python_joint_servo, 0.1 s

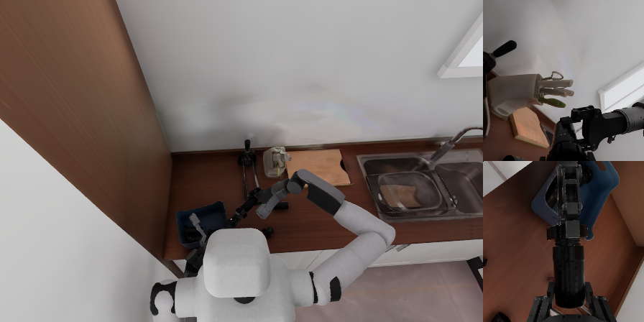R joints 73 61 -75 -110 8 -6 59, 401 -73 222, 16 60 -79, 59 58 56, 41. L joints 32 5 12 -121 -55 25 -25, 346 -9 209, 69 -72 11, -42 -27 87, 56. Camera -112 15 1281, 57 -4 -82, -7 -100 0
right.servo_j([1.267, 1.059, -1.315, -1.924, 0.141, -0.111, 1.022])
right.gripper.move(0.041)
left.servo_j([0.559, 0.087, 0.210, -2.116, -0.952, 0.434, -0.437])
left.gripper.move(0.056)

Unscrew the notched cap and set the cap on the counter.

right.gripper.move(0.000)
left.servo_j([0.565, 0.091, 0.208, -2.117, -0.954, 0.433, -0.441])
left.gripper.move(0.014)
